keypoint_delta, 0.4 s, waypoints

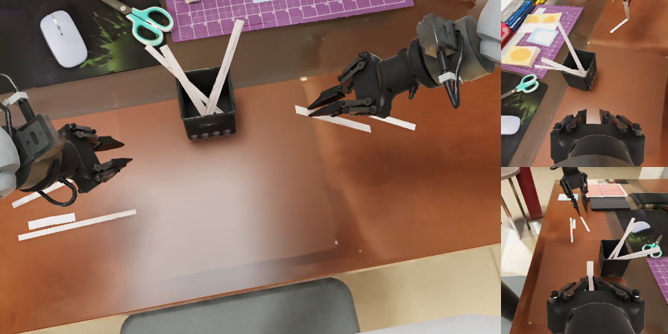R 92 865 356, -73 68 -8, -14 -3 99, 11. L -188 898 301, 41 84 35, 50 12 -86, 26. Camera 1061, 0 95 30, 100 0 0

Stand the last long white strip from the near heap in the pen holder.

R411440513462450584481452562 L492540484452525456469529455
